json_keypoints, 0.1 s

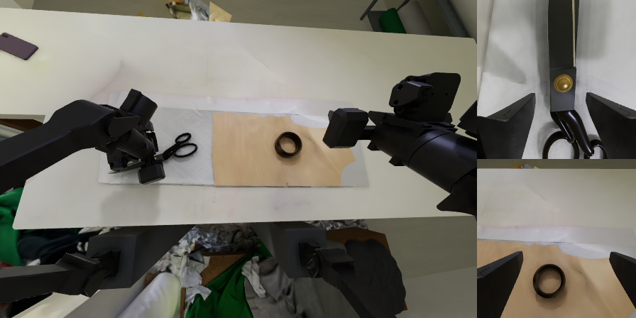R 347 -302 273, 75 3 -66, 3 -100 -2, 86. L 317 187 32, -4 0 -100, 94 33 -4, 49. Camera 193 -45 539, 23 -7 -97, -2 -100 7
{"right": {"points": [257.3, -306.1, 353.1, 345.6, -249.3, 274.5, 348.3, -355.2, 272.4]}, "left": {"points": [321.2, 186.9, 151.4, 349.3, 198.1, 30.3, 284.0, 175.7, 32.8]}}

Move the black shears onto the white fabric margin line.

{"right": {"points": [257.3, -306.0, 353.1, 345.6, -249.3, 274.5, 348.3, -355.2, 272.5]}, "left": {"points": [321.2, 186.6, 143.6, 349.0, 197.7, 22.3, 283.2, 175.1, 25.1]}}
